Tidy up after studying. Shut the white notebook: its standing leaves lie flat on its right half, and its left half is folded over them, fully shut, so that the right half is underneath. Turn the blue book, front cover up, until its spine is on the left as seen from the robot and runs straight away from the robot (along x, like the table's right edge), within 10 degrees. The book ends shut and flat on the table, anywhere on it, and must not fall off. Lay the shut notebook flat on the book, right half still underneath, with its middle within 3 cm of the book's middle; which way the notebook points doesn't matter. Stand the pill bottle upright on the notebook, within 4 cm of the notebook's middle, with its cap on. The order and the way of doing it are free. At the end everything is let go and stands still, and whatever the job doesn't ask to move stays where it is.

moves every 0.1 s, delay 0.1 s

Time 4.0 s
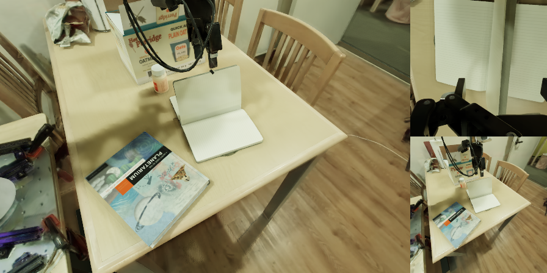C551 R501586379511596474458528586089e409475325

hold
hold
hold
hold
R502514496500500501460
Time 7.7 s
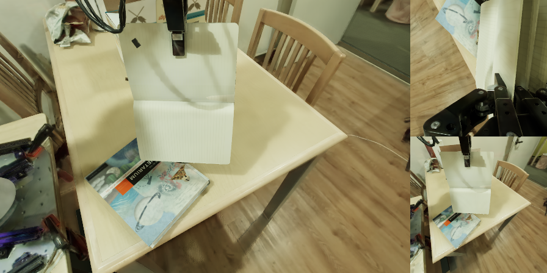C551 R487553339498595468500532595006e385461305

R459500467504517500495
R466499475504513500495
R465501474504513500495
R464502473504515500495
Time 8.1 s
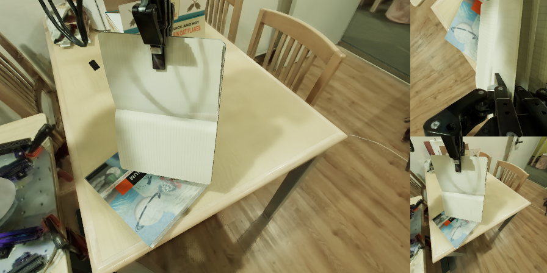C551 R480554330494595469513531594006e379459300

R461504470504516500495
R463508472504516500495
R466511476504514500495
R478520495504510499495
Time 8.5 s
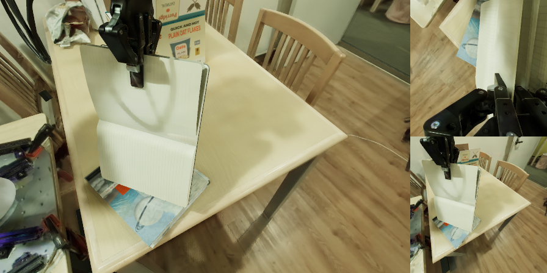C551 R472557321489595470527532591006e373459297

R490529511504506499495
R497524516504503499495
R503525525503501499495
R508525532503501500495
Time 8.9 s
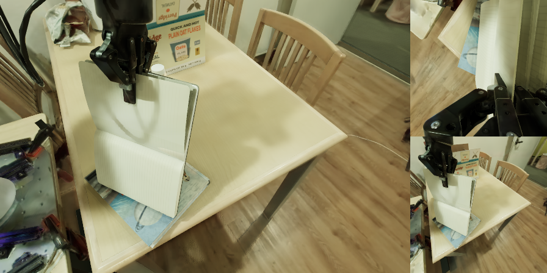C551 R469564320488595471533531589006e372459296

R508524532503501500495
R510530533
R512533532
R511528528
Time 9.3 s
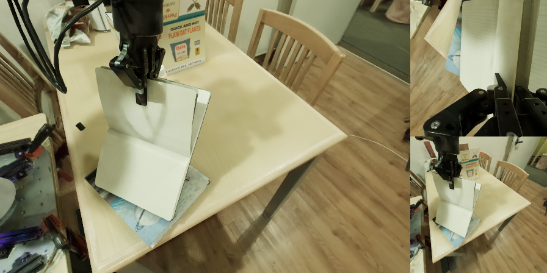C551 R471572327489595472533530589006e378459300

R510531526
R508530523503501501495
R506524520503501501495
R505522517
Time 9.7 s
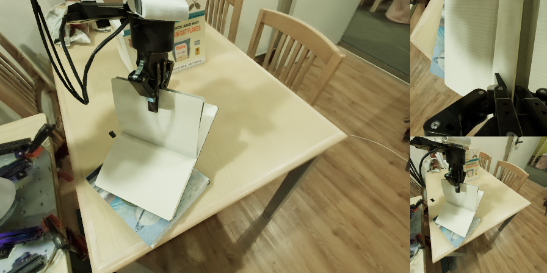C551 R473582333489595472532530590006e386461304

R504518515
R503516514503502500495
R503514513
R502511512
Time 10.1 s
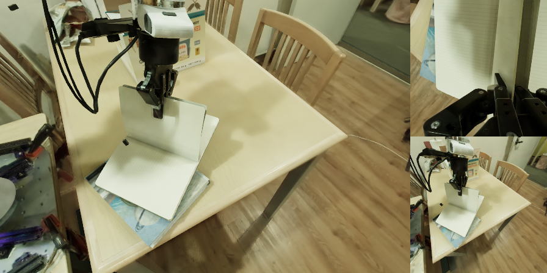C551 R474589335488595472532530590006e391462307

R501509511
R501505510
R501504509
R501505509
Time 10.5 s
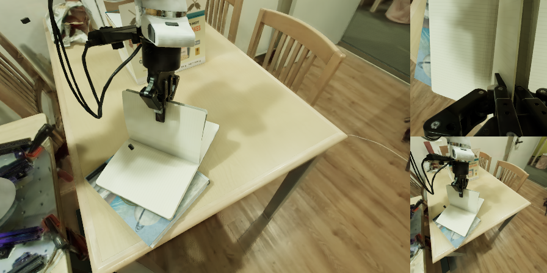C551 R475592335488595472533530590006e393463308

R501506509
R500505509
R500503508
R500500508
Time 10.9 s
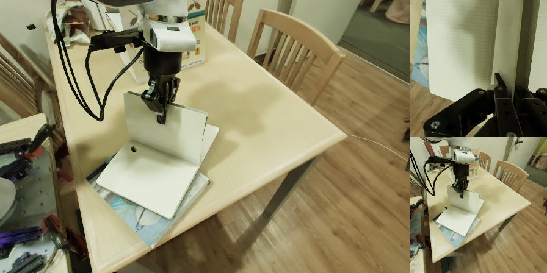C551 R475594336488595472533530590006e394463309

R500500508
R500500508
R500500508
R500500508
R499500507
R499500505
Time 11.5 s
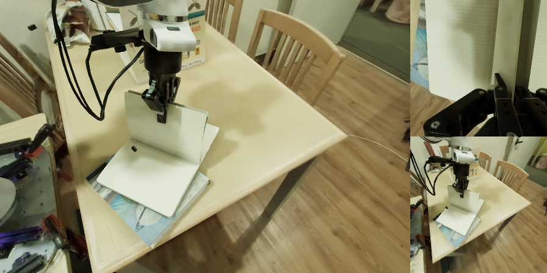C551 R475594337488596473533529590005e394463309

R499500502
hold
hold
hold
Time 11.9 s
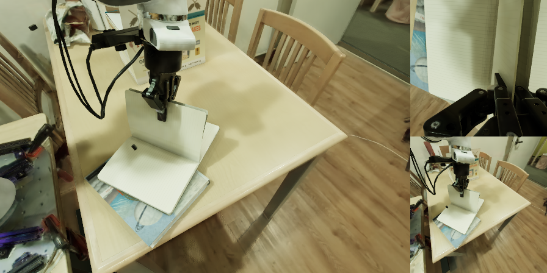C551 R475594338488596475534528590006e394463309

hold
R499499499499499501540
R499499499499499501540
R500493500500499500540
R500488501500499501540
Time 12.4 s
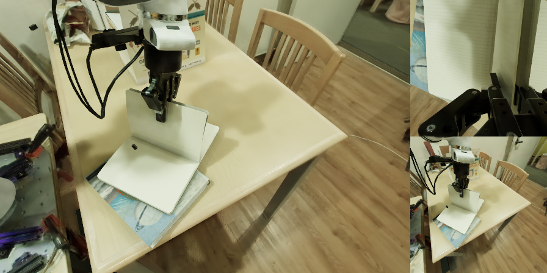C551 R475594338488596475534528590022e394463309

R501475505499500502540
R501463508498500503540
R509462515496501503540
R517465521494503503536
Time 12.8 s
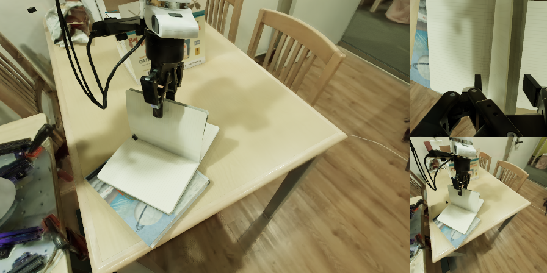C551 R476588340487596474534529589058e394463309

R524479527492506502527
R530494532491508502518
R534505535490510502508
R530510526491508502500
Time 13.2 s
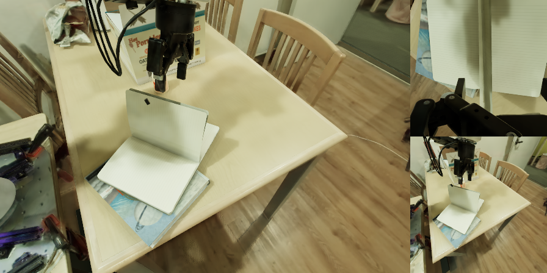C551 R481580349485594470538533586089e398465313

R524522522491504502500
R518531519491500502500
R513530515491498501500
R510536509490498501500
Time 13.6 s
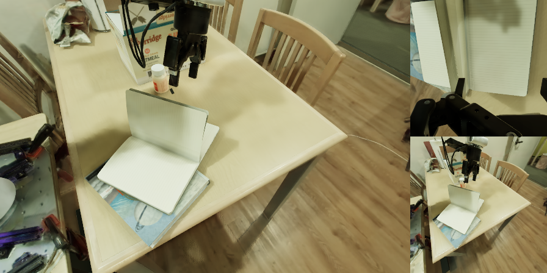C551 R487586357482592466541539583089e408472321

R509540504490498501500
R509538499490498501500
R508542496491498501500
R506544495492498501500
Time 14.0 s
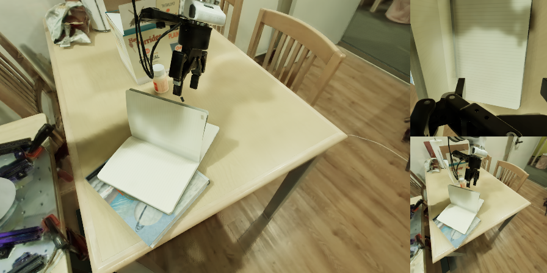C551 R486598361480589460539545581089e414479327

R506536495494499500500
R506536494494499500500
R507535493494499500500
R507534492493498500500
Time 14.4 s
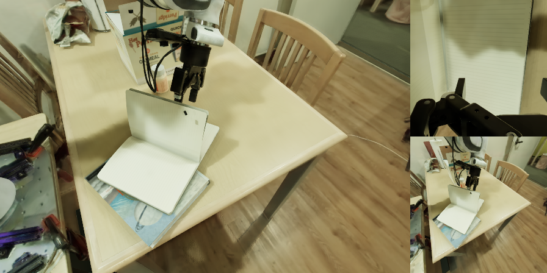C551 R485609361477587456537550578089e419485331

R508534492493498500500
R506528487491498500500
R504523483490498501500
R499514477490497501500
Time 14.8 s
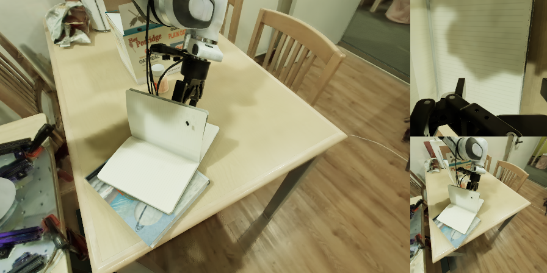C551 R484618359475584452535554576089e422490334

R494505473490497502500
R493497472490497502500
R492492472491498502500
R493488475493498502500
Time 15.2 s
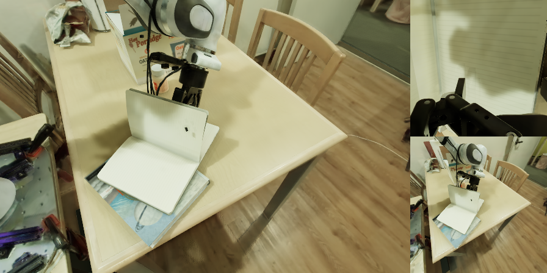C551 R482621355473580446533560573089e423493335

R494484478495498501500
R496475480496498501500
R498467482497498501500
R494459479500497500500
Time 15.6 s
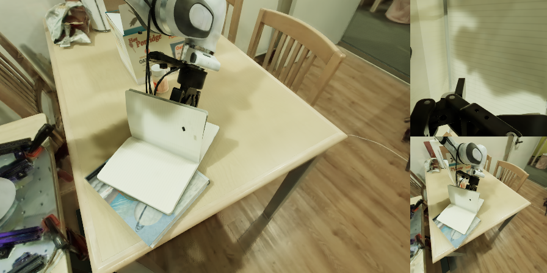C551 R480619352471578444532563571089e422491335

R491456477503497498500
R485453472507496496500
R480451468511496495500
R478455464515496493500
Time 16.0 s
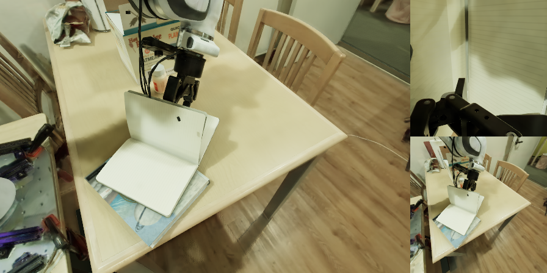C551 R480608350474580446533560573089e417483330

R476458462519497492500
R475466461521498491500
R475471461521498491500
R477478462521498490500
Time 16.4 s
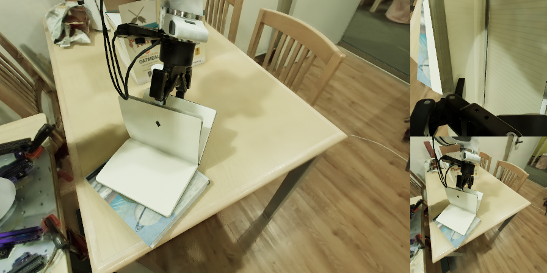C551 R477596343482590460536543582089e404469318

R478483464521497490500
R479488466520497490500
R479491467520497490500
R479494469520497490500
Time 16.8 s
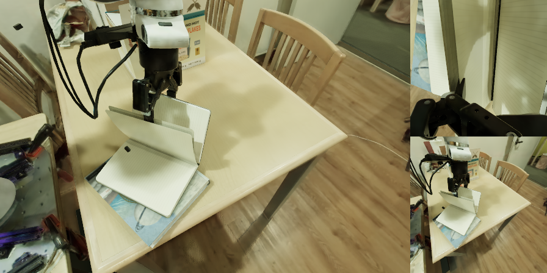C551 R474591335492597479539522589089e389462306

R480495470520497490500
R481498472520497490500
R482499475520496490500
R484504475519497490500
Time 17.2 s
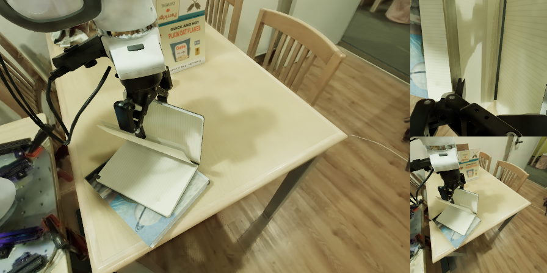C551 R471591328501600499539500592089e378459297

R486507475519498491500
R487513475519499491500
R487518476519500491500
R485525476516500493500
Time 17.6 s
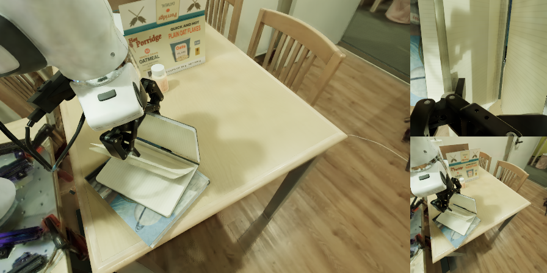C551 R469594321509598519539479590089e373459290

R483531475513501494500
R484528478509500495500
R486528479505499496500
R489526481501499497500
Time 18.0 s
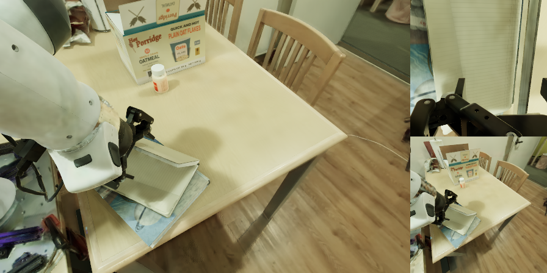C551 R465601314514593534540464584089e375460285

R491524482
R494519485498498498500
R494514485498498499500
R495510485498498499500
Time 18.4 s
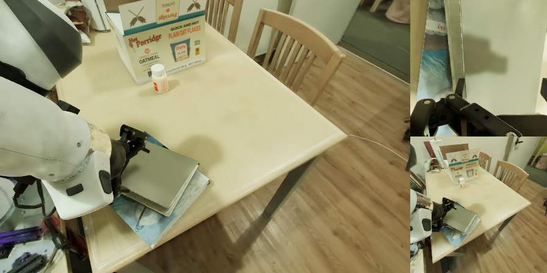C551 R462608310515592536540462583089e380460286

R497507485498498498500
R497505486
R496505487
R495505488
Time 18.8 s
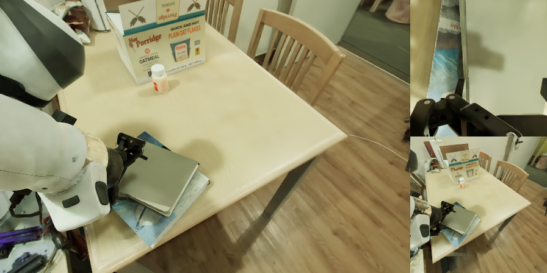C551 R461609306515592535540462584089e381460286

R494505488
R494505490
R495504492e500500503
R495503494e500500503
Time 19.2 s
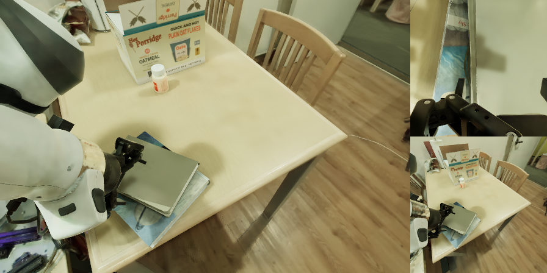C551 R461610304515592535539462584089e381460286

R496503495
R496503494
R496502494
R496502495
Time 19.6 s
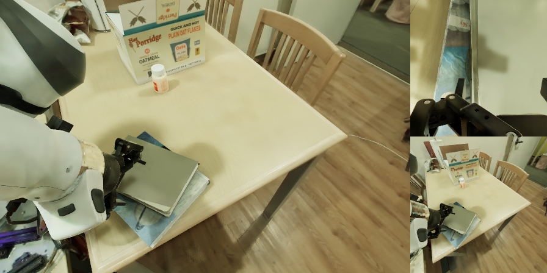C551 R461610304515593534539462584089e382460287

R497501497
R498500499
hold
hold
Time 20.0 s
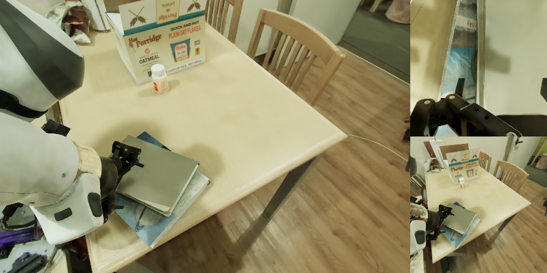C551 R460611303515593534538463585089e382460287

hold
R500492512500493498500
R500485523499486496500
R500479534499479494500
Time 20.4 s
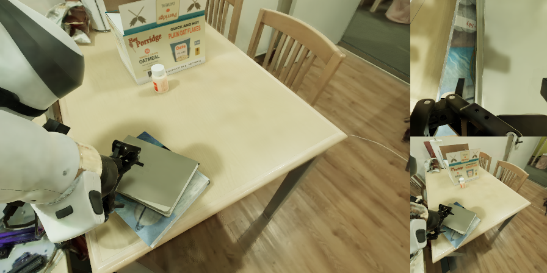C551 R460610304515593534535463586089e381460287

R500476540499477493500
R499476543500477492500
R498478543500477492500
R497481544500476493500
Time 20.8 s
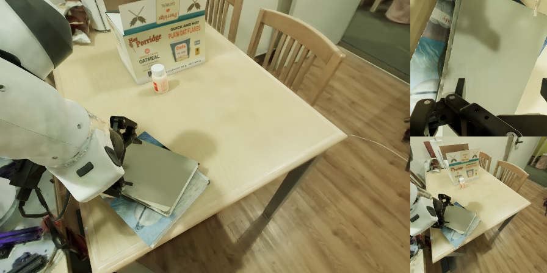C551 R461605315513593535511464592089e377460285

R497483545500474493500
R496487547500473493500
R497489548499473493500
R499491549499473493500
